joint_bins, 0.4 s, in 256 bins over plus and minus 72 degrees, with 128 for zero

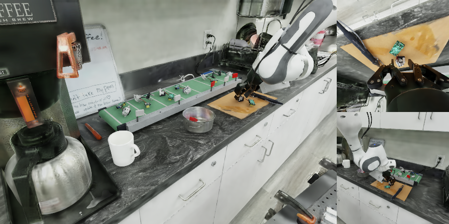R joints -22 17 11 -141 -2 186 -5, 585 -100 32, 45 -5 -89, 11 99 0, 55. Camera 46 625 425, 75 -45 -49, -52 -86 -1

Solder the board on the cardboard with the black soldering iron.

96 117 156 131 139 105 107 133
